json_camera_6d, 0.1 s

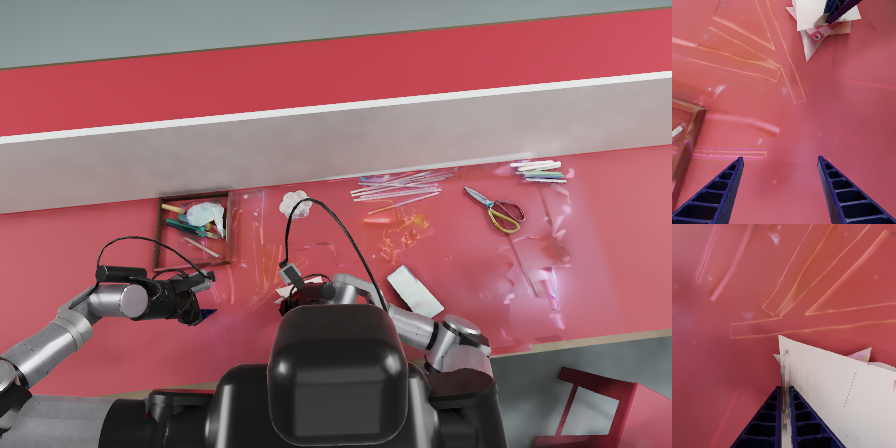R -134 211 1178, -55 9 83, 71 -48 52, 9. L -326 195 1103, 48 13 87, 40 85 -34, 62. Camera 1230, -1 -37 -93
{"right": {"position": [-0.134, 0.211, 1.178], "rotation": [-0.446, -0.872, -0.200, 0.707, -0.480, 0.519], "gripper": 0.009}, "left": {"position": [-0.326, 0.195, 1.103], "rotation": [0.785, -0.509, -0.354, 0.398, 0.852, -0.341], "gripper": 0.062}}

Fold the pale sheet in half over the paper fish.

{"right": {"position": [-0.138, 0.216, 1.190], "rotation": [-0.461, -0.872, -0.164, 0.706, -0.472, 0.527], "gripper": 0.000}, "left": {"position": [-0.326, 0.195, 1.103], "rotation": [0.784, -0.510, -0.355, 0.399, 0.851, -0.341], "gripper": 0.063}}
